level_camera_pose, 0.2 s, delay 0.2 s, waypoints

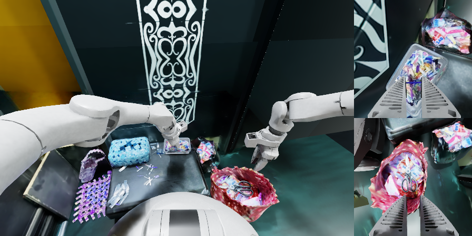R 394 631 413, 0 100 0, 13 0 99, 33. L -6 699 618, 13 90 42, 55 29 -78, 39. Base. Camera 971, 0 62 78, 100 0 0
R599658353500600500513500599033 L499675404513590542555529422039 B500500500

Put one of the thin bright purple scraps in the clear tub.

R598658353501600500513500599036 L498675405512591541555528421036
